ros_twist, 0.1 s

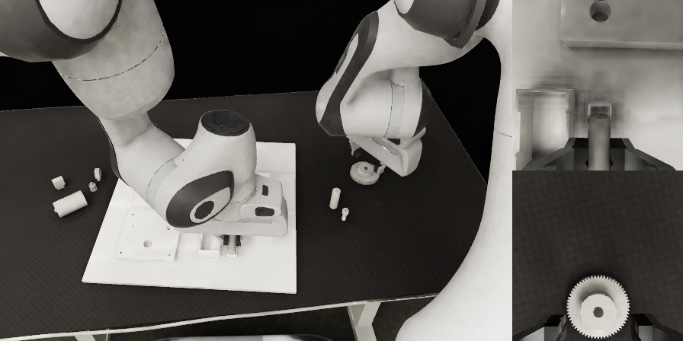R 535 -288 47, 1 0 -100, -82 -57 0, 49. L 359 9 34, -1 0 -100, -12 -99 0, 14. Camera -122 3 726, 69 -5 -73, -7 -100 0

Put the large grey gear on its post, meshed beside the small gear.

right_twist: {linear: {x: 0.000, y: 0.000, z: 0.000}, angular: {x: 0.00, y: 0.00, z: 0.00}}
right_gripper: {position: 0.051}
left_twist: {linear: {x: 0.003, y: 0.000, z: -0.004}, angular: {x: 0.00, y: 0.00, z: 0.00}}
left_gripper: {position: 0.000}
